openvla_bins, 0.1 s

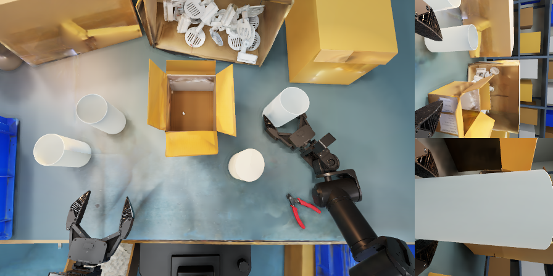R 227 -106 858, -58 -77 25, 81 -57 13, 83. L -249 135 628, 15 -91 38, 99 16 0, 92. Camera 871, 5 -16 -99

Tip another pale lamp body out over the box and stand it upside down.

124 120 111 129 127 127 200 128 128 128 128 128 128 255
